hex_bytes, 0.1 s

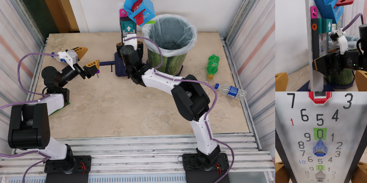R -43 742 685, -9 19 98, 100 0 9, 68. L -201 675 556, 74 -16 65, 66 -1 -75, 78. Camera 967, 0 87 49, 100 1 0

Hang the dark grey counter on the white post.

8027F5804810802803B65800800800800800800281
